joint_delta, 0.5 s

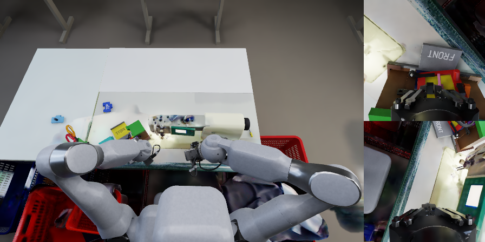R joints -92 -51 77 129 66 -34 -36, 345 -41 208, 22 26 -94, 91 30 30, 0. L joints 94 72 -43 -128 -27 26 33, 412 287 97, 35 35 -87, -72 69 -1, 14. Camera 59 -20 1171, 43 3 -90, 2 -100 -2

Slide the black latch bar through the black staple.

L503504484493482524501486
